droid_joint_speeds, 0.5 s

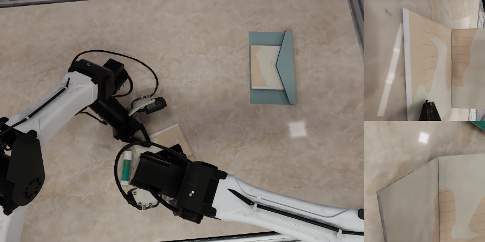R joints 67 122 97 -50 5 -43, 201 27 67, 19 20 -96, 92 30 24, 91. L joints -28 146 112 -77 52 42, 296 88 14, -58 -57 -58, -58 -21 79, 0. Camera 156 -6 752, 25 0 -97, -9 -100 -2

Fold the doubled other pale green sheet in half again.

[0.00, 0.00, 0.01, -0.01, 0.00, 0.00, 0.05, 0.00, 0.00, 0.00, 0.00, 0.00, 0.00, 1.00]
